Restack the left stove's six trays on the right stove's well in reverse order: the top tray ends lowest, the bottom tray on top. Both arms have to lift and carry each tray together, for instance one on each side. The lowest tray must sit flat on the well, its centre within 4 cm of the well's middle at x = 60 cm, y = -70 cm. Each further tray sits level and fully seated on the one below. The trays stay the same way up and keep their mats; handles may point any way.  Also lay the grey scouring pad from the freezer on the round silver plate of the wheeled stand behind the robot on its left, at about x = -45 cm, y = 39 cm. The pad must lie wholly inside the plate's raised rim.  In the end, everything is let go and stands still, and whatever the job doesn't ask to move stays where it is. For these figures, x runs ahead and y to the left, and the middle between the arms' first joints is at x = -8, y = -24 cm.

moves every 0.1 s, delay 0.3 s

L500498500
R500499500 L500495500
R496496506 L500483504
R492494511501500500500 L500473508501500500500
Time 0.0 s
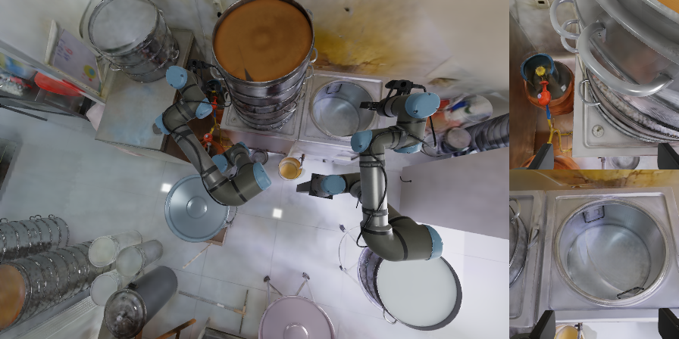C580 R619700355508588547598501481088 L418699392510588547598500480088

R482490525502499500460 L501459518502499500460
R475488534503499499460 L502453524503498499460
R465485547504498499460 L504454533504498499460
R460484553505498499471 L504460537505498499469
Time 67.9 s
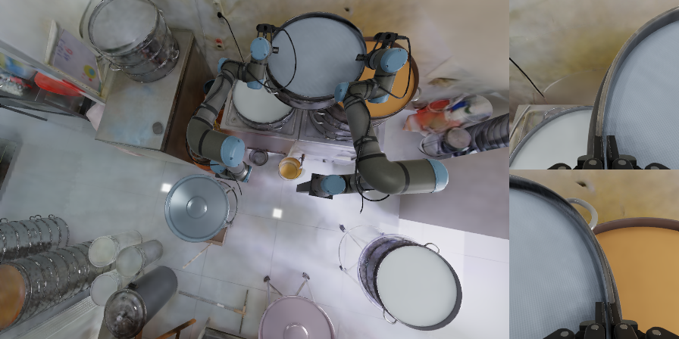C580 R624705428511571569599500484006 L498705448512571569599500483006

R573497502501493500495 L571498475500494499495
R573497500501494500495 L572498476501495499495
R572497499501495500495 L572498478501495499495
R572497497500497499495 L572497480501496500495
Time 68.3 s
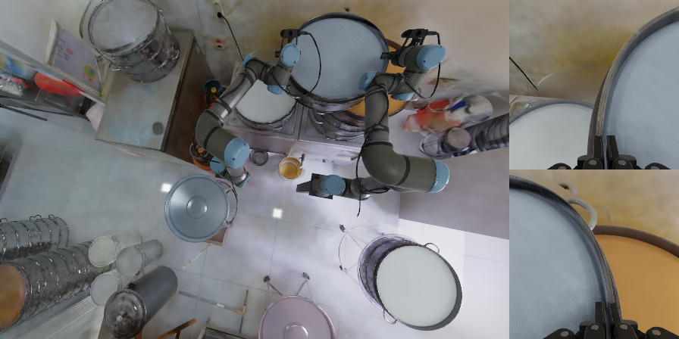C580 R651705429506571570600500491006 L524705439505571570600500492005

R572497495500497500495 L572498482
R571497492 L572498485
R570497490 L571499487
R560497490 L561498490
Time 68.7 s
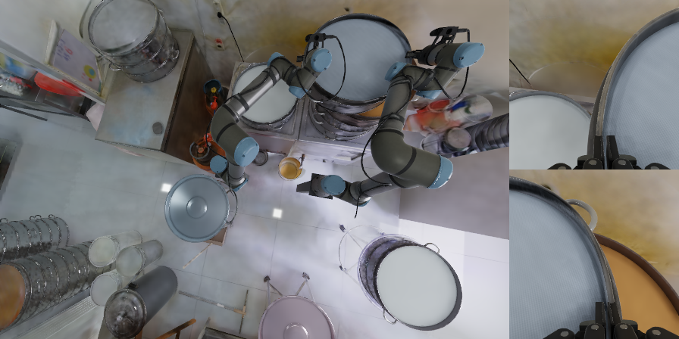C580 R678705428502571570600500497006 L550704431501571571600500498005

R551497492 L552499491
R533497495 L533498494
R521497497 L522499496
R508497498 L509498498
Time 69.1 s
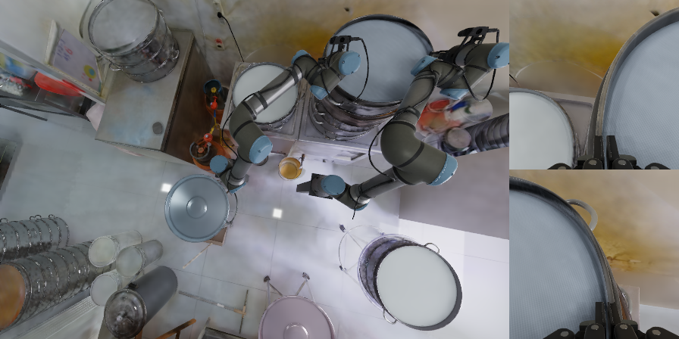C580 R702705425501571570600501498006 L574704427501571571600500498005

R504497499 L505498500
R500497500 L501498500
R500497500 L501498500
R500497500 L501498500
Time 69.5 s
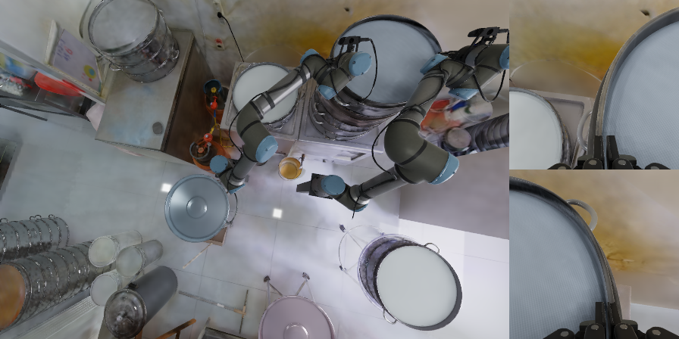C580 R709705424501571570600501498006 L581705425501571571600500498005

R500497500 L501498500
R500497500
R500498500
R500498500
R500498500
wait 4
R500500500501500499495 L500501500500499500495
R500501500 L500502500501499500495
R500505500502500500495 L500505500
R499509500 L500509500502500500495
R499514500 L500514500
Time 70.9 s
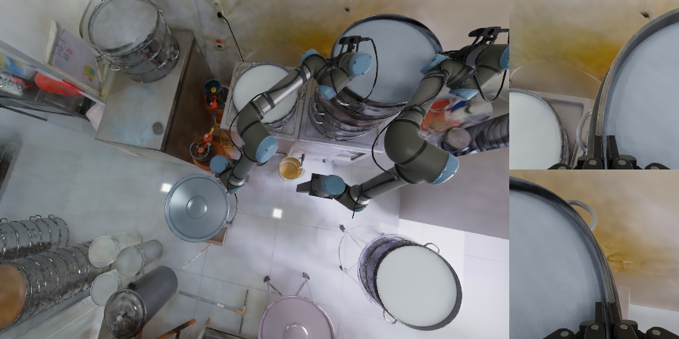C580 R709705424501570571600500498006 L582704425501570571600500499006

R499518500501500500495 L500517499
R499518501 L500516498
R499519501 L500515498
R499515501 L500511499
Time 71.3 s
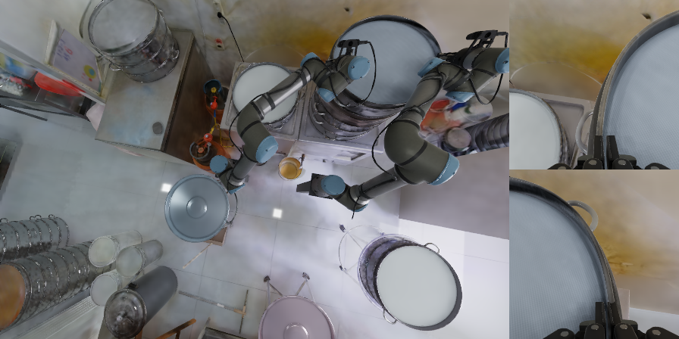C580 R709707424502569572600499498006 L582708426501569573600500499005

R499515501 L499509499
R499510501 L500506499
R499508501 L499505499
R499506501499500501530 L500501499500500500530
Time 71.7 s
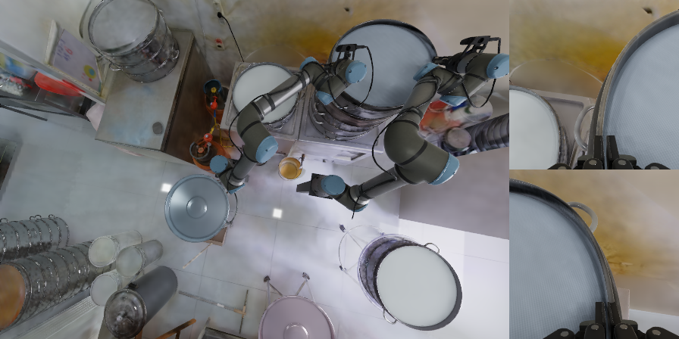C580 R709712424502568573600499498006 L582713426501569573600500499005

R499506501499500501530 L500501499500500500530
R499505501499500501530 L499500499500500500530
R500505500499500500517 L498502500499500501518
R500505500 L498502500499500501506
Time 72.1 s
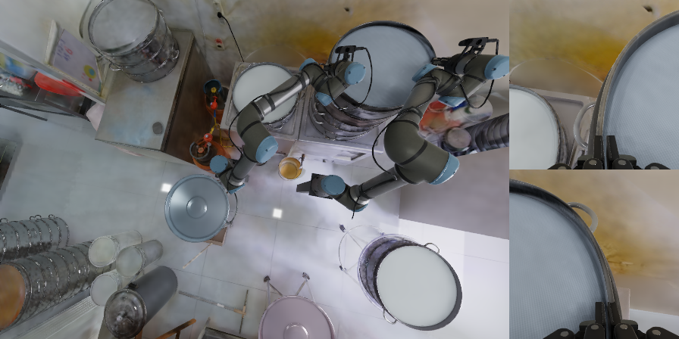C580 R709713424502568573600499498012 L582714426501569573600499499011

R500506500 L498502500
R500505500 L499503501
R500504500 L499502501
R500503500
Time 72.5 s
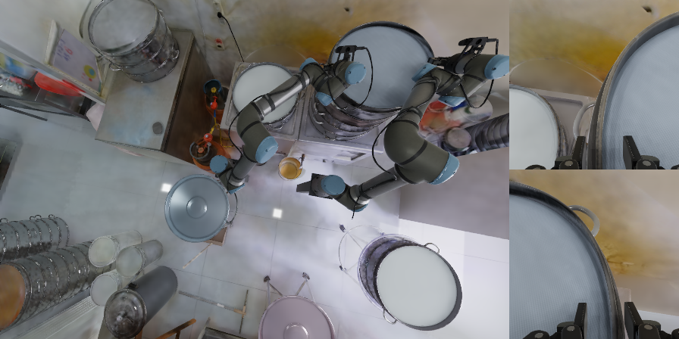C580 R709713424502568573600499499036 L582714425501569573600499499035

R500502500
hold
hold
hold
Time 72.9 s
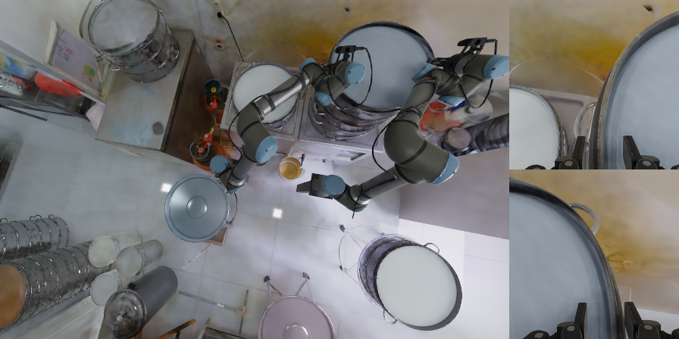C580 R709714424501569573600499499036 L582714425501569572600500499035

R500498500 L500499500
R500497500 L500497500
R500489499 L500490500
R501481499 L500483501
R498473497501502500505 L498477504500502500505
R496470494501503500505 L496475507500503500505
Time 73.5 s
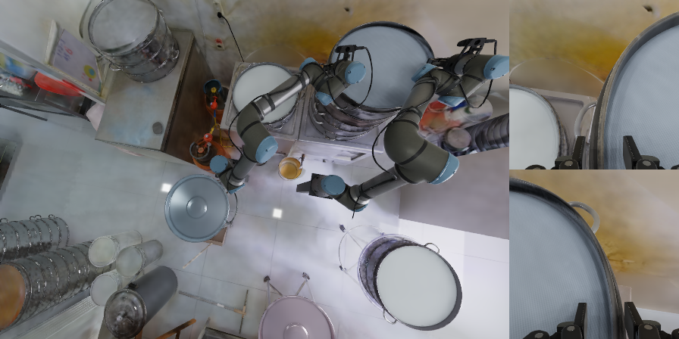C580 R709714424501569572600500499036 L582713425501569572600500499035

R487475491500505500505 L488480512500505500505
R479483490500506500500 L481483516500506499500
R464490489500507500500 L467493521500508500500
R456494489500508500500 L459498524500508500500
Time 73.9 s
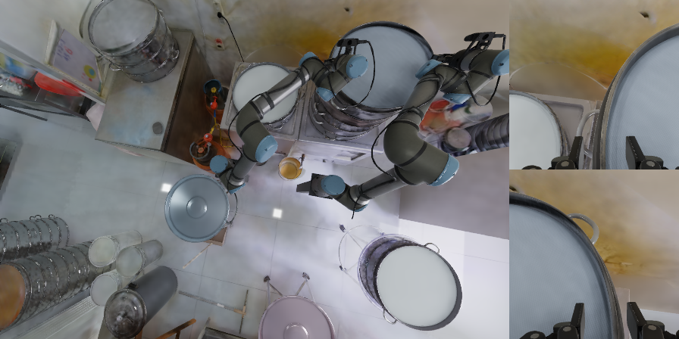C580 R708707423503569572600500496040 L581706427503569572600500496040

R446496490500508500500 L451505526500508500500
R443496490500508500500 L448509527500508500500
R440496490500508500500 L446516527500508500500
R439496491500508500500 L447519527500508500500
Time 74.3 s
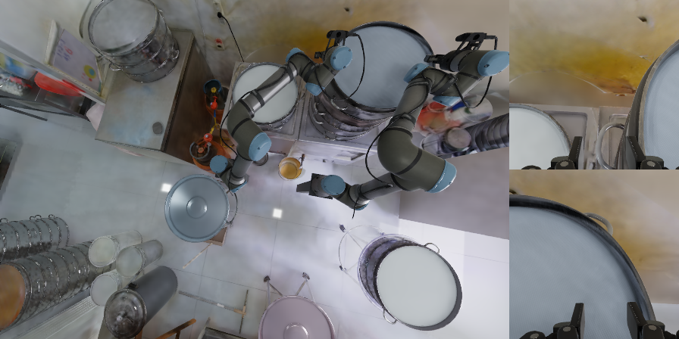C580 R695704419509569571599500487041 L569704435510569571599500487040

R439497491500509500500 L448523526500508500500
R438497491500509500500 L448524526500509500500
R438497491500508500500 L448526526500509500500
R437497491501508500500 L448525527500508500500
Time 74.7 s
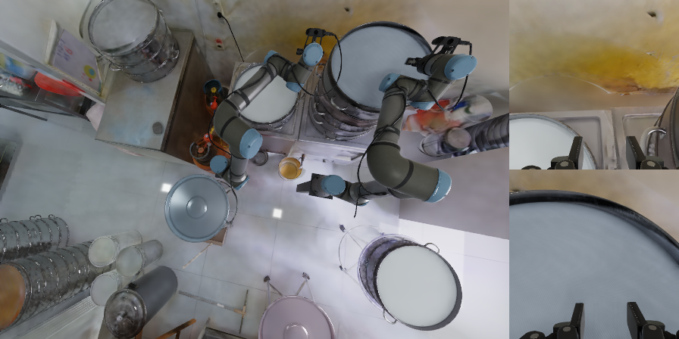C580 R673704416517570570597500477041 L549710445517570570597500477040

R437498491500508500500 L449525526500508500500
R437498491500509500500 L450525526500508500500
R436498492500508500500 L450526525500509500500
R436498492500508500500 L451526525500508500500
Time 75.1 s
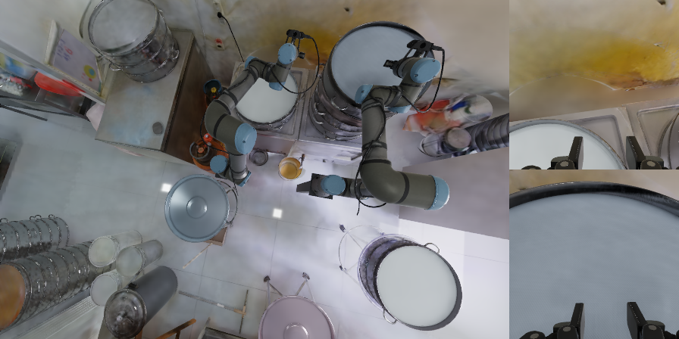C580 R650704412524570567594500466041 L530720455524570567594500466040

R435498492500508500500 L451525525500508500500
R435498492500508500500 L452526525500508500500
R435498493500508500500 L452528525499508501500
R435498493500508500500 L452529524499508500500
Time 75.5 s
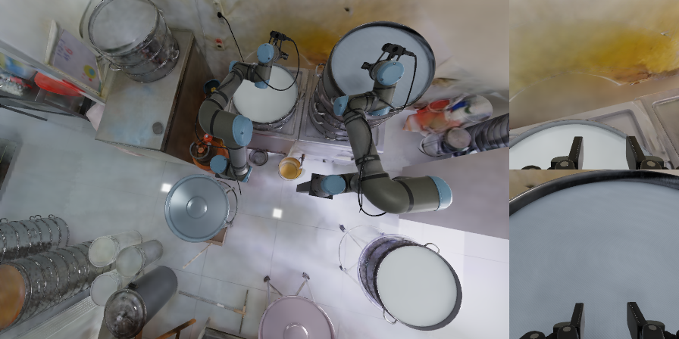C580 R626703410531570564590500456041 L512730465531570564590500456040

R435497496500508501500 L452528523499507500500
R435497497501507501500 L451529521500507500500
R438500501501505501500 L449528518500505501500
R439503503500503500500 L447529515500504500500
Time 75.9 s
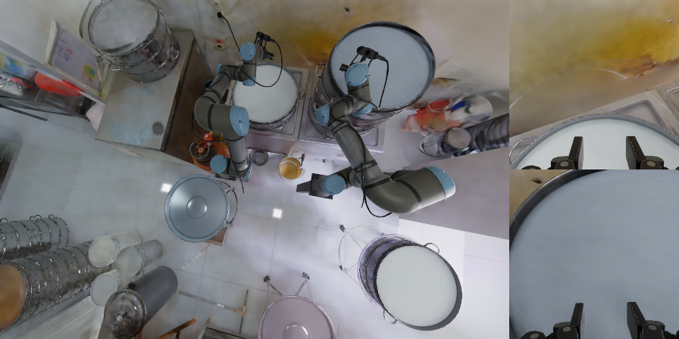C580 R602704407538571560585499447041 L494739474538571560585500447040

R441513507 L445528512
R441521509 L444528510
R443536510 L443528509
R443544510 L443529509
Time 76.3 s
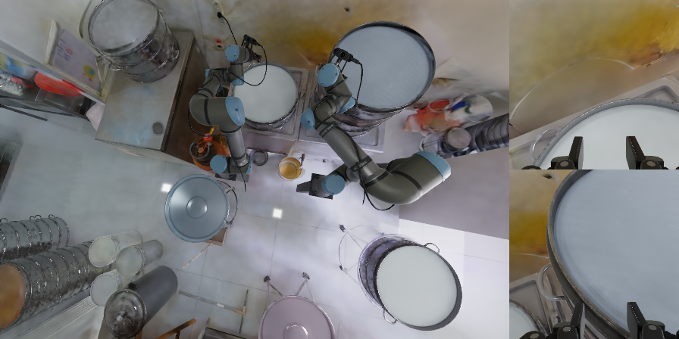C580 R579705407541571558582500442041 L475749481541571558581500442040

R445554509 L445529509
R446558508 L447528508
R456561507 L456528507
R463561506 L463528506
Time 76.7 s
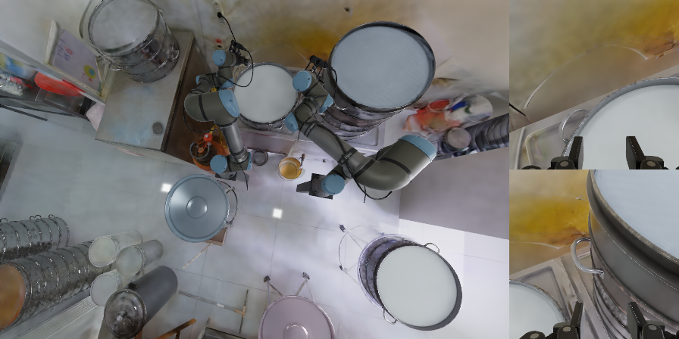C580 R558718411541571557581500442041 L454759484542570557581500442040

R477561504 L477528503
R484561503 L485528501
R494562501 L494528500
R497561501 L497529500
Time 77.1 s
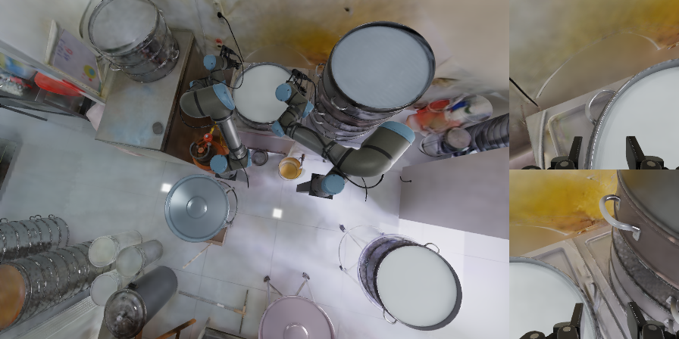C580 R542741413541571557581500442041 L438769487542570558581500442040

R500561500 L500528499
R500561500 L500528499
R501558500 L500527499
R500555500 L500526499
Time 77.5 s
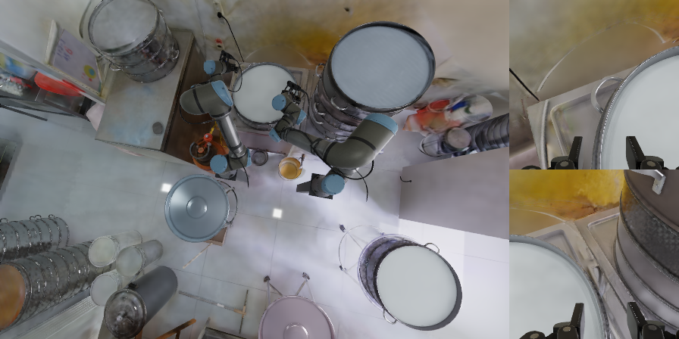C580 R539763414541571557581500442041 L435779487542570558581500442040

R500544500 L501521499
R501537500 L501517499
R500522500 L501511499
R500514500 L501508499
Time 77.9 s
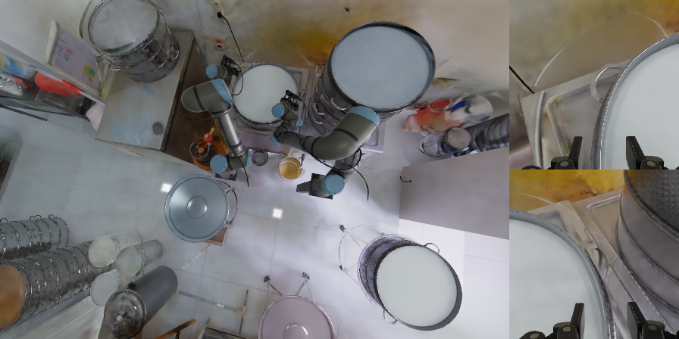C580 R539784414541571557581500442041 L435788487542570558581500442040

R500504500 L501503499
L501502499
hold
hold
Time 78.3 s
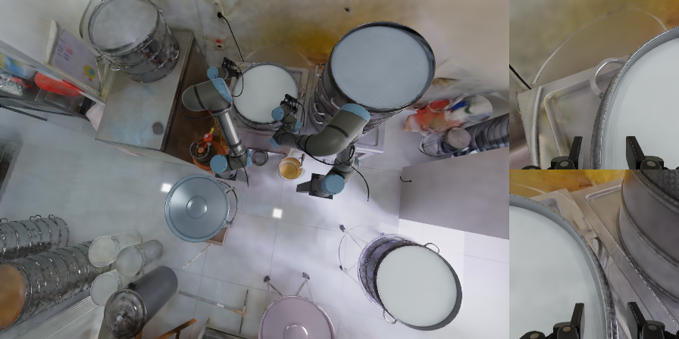C580 R539793414541571557581500442041 L435792487542570558581500442040

R500506500 L501507499
R500513500 L501514499
R500521500 L501522500
R500524501 L501524500
R500521500 L500522500
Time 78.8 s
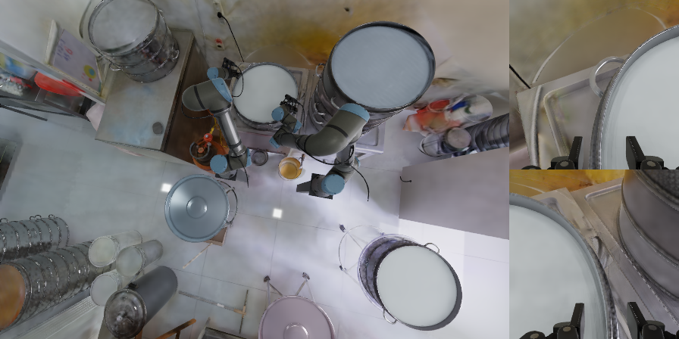C580 R539794414541571557581500442041 L435793487542570558581500442040

R501517500 L500517500
R501509500500500500486 L500510500500500500486
R501506500500500500486 L500505500500500500486
R500502500500500500460 L500501501500500500460
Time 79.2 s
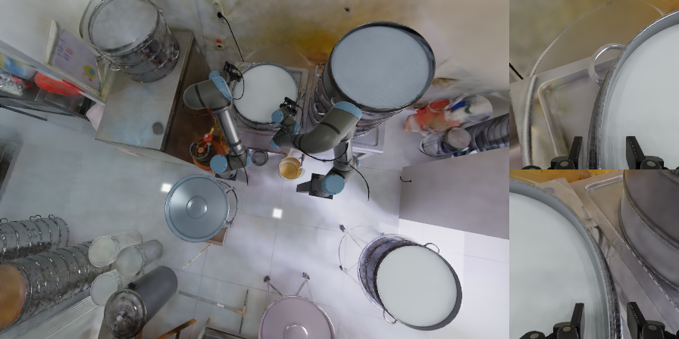C580 R539802414541571557581500442041 L436801487542571557581499442040

R501502500500500500474 L500501501500500500473
R500501500500500500475 L500500501500500500474
R500500501500500500492 L500501500500500500490
R500500500500500500493 L500500500500500500493
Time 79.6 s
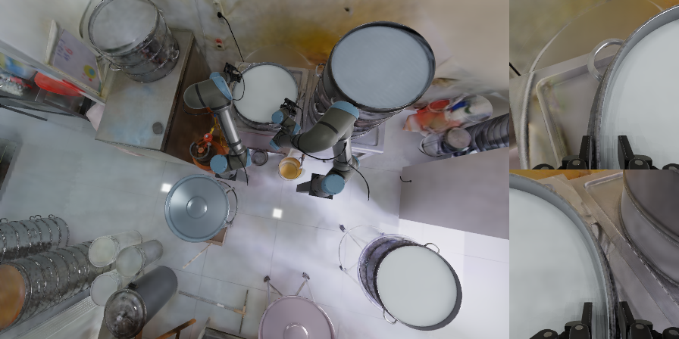C580 R539804414541571558581500442017 L435803487542571557581499442018

R500500500500500500493 L500500500500500500493
R500495499500500500493 L500500500500500500493
R500495499
R500496500
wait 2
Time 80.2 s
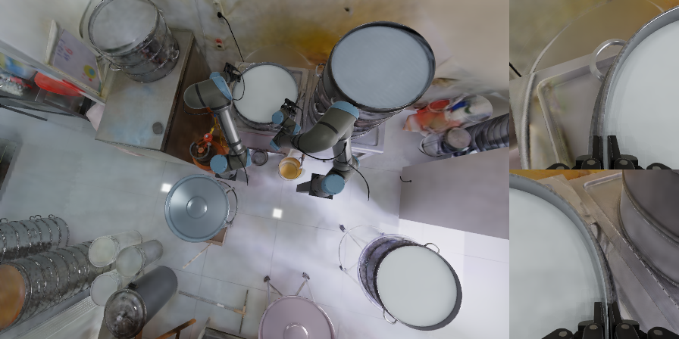C580 R539803413541571558581500442008 L435803487542570557581500442008

R501496501 L500497500
R501494501 L500495500
R501480501 L500482500
R500468501 L500469501
R500448501 L500446501
R500437502 L500435502
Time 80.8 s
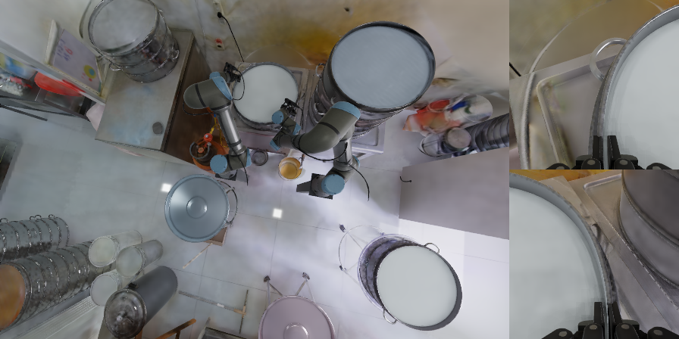C580 R539802413541571558581500442008 L436803487542571557581499442007

R500426502 L499423502
R500424502 L499422502
R501422503 L499420500
R501422504500499501493 L498420500501499500493
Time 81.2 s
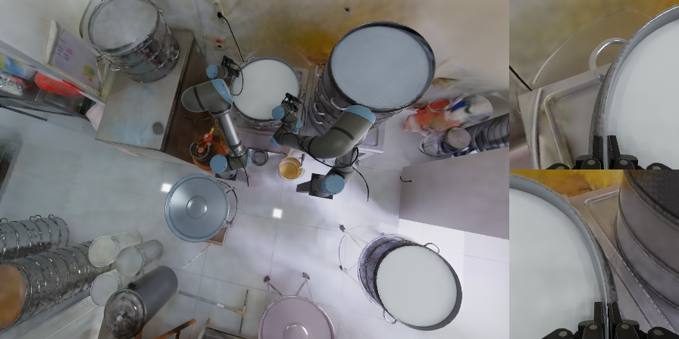C580 R540784413541571557581499442007 L436785487542571557581499442007

R503422506500498501493 L497420498501498500493
R503422507501497501493 L496420497501497500493
R505422508501496500493 L495420494502496500493
R505421509501495500493 L494420493502496500493
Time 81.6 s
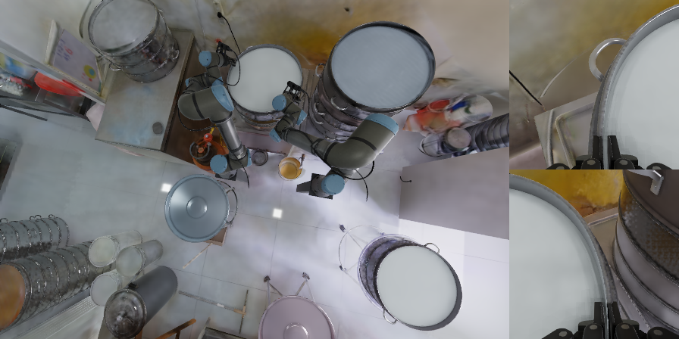C580 R540757413541571557582499443007 L435758486541571557582499442008

R507421511501495500493 L494420491501495500493
R507422512501495501493 L493420491501495500493
R507422512501495501493 L493420489501494500493
R507422512500494501493 L493420489502494500493
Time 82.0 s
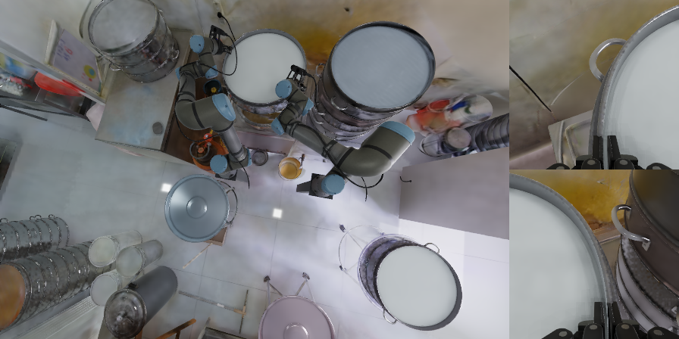C580 R541730416538571560585499447007 L433731484538571559584499446007

R507425512500494500493 L494422489501494501493
R508427512500494500493 L495425489501494500493
R514442510501494500493 L502440487501494500493
R521454510501494501493 L508452485502494500493
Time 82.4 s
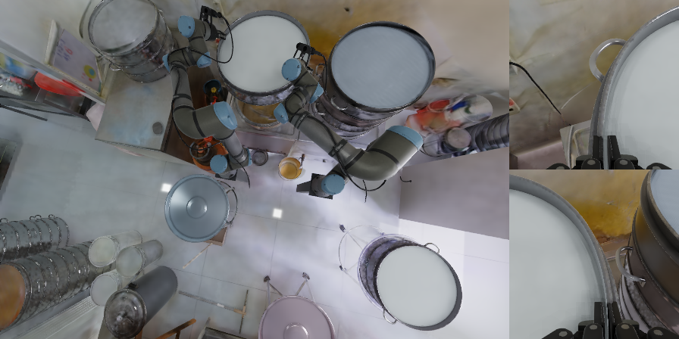C580 R543702420533571562588500453007 L431703480534571562588499453007

R538474507500494501493 L526471482501495501493
R551481505501495501493 L539480480501495501493
R567492501501495500493 L557492477501495500493
R573495500501495500493 L563494476501494500493
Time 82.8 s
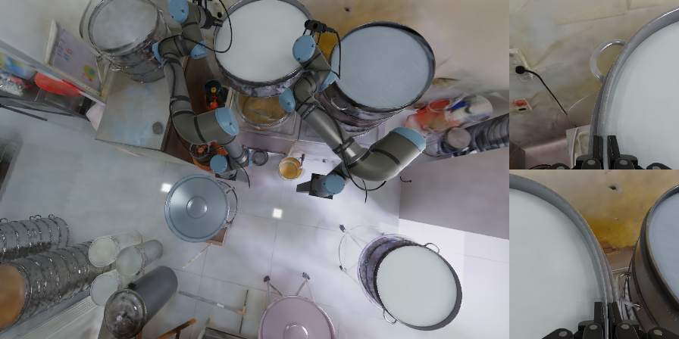C580 R549684424528571564592499460007 L432684476529571564592499460007

R579496499500494500493 L569495475501494500493
R579496499501494500493 L569494475501494500493
R578496499501494500493 L570495474502495500493
R578496499501494500493 L570495474502495500493
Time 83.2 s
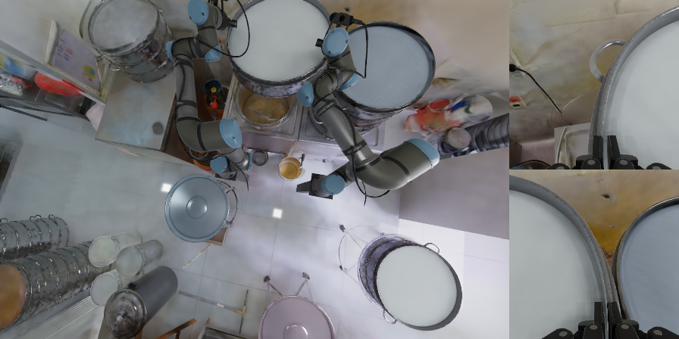C580 R572681425524571566594500467007 L452682468524571566594499467007

R578496499501494501493 L570495474501495500493
R578496499501494500493 L571495475501494499493
R577497500501495500493 L570496476501494499493
R577497501500495500493 L570497475501494500493
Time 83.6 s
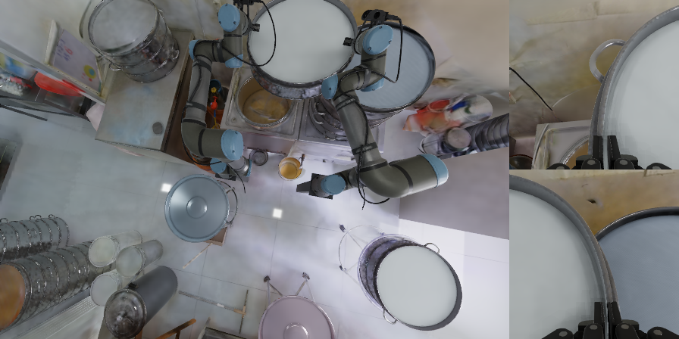C580 R601681425518571568597500474007 L477682459519571568596500473007

R576496500501495500493 L570495475501495500493
R577496500501494500493 L571496475501495500493
R576496499501495500493 L572496476501495499493
R576495499501495500493 L572496477501495500493
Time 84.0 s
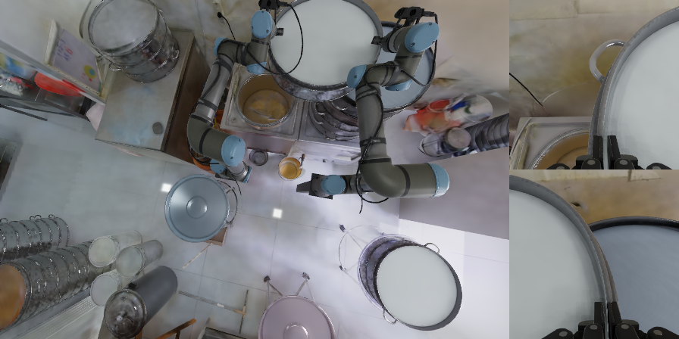C580 R629681425513571569598500481007 L503681450514571569598500481007

R575496496501496500493 L572496479501496500493
R575496494501496500493 L572496480501497500493
R574496492 L573497483
R575496491 L573497484500498499493
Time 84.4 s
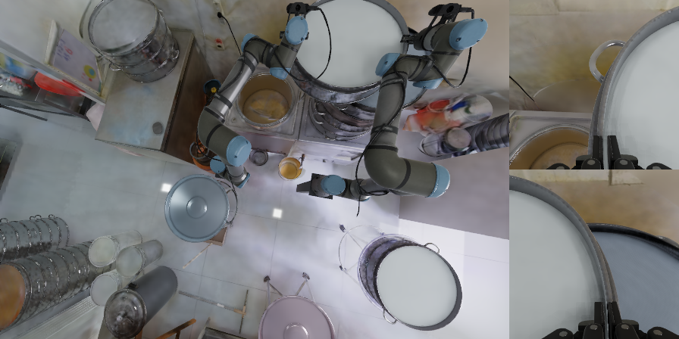C580 R656681425508571570599501487007 L529681441509571570599500487007

R573496489 L572497486
R572496488 L572497486
R563497489 L562497489
R554497491 L554497491
